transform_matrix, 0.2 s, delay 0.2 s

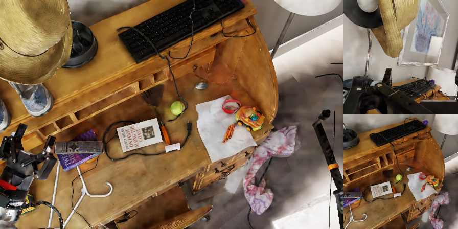R 699 -15 624, 43 -86 28, -90 -40 18, 84. Camera 255 -60 1403, 30 -27 -91, -66 -75 0
matrix: 0.043 -0.900 0.433 0.699 0.326 -0.397 -0.858 -0.015 0.944 0.179 0.276 0.624; gripper: 0.084

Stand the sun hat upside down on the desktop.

matrix: 0.131 -0.731 0.669 0.736 0.571 -0.496 -0.654 -0.009 0.810 0.468 0.353 0.666
